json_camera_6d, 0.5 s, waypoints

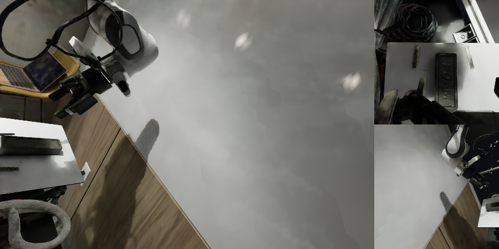R -373 -48 420, -76 61 -22, -62 -60 50, 89. Camera 464, 54 -81 -22
{"arm": {"position": [-0.373, -0.048, 0.420], "rotation": [-0.174, -0.517, -0.838, -0.625, -0.600, 0.500], "gripper": 0.089}}

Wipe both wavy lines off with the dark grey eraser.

{"arm": {"position": [-0.375, -0.046, 0.412], "rotation": [-0.240, -0.476, -0.846, -0.638, -0.580, 0.507], "gripper": 0.088}}
